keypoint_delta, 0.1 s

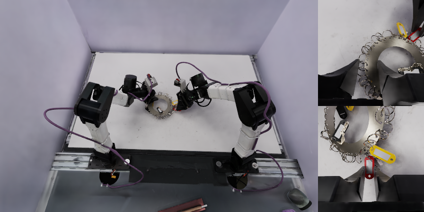R 94 838 486, -71 69 11, 49 39 78, 20. L -38 821 559, 82 42 39, 43 0 -90, 43. Camera 880, -2 86 51, 100 2 0

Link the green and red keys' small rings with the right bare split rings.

R509499495506505508494496490 L500516499495501507503503489
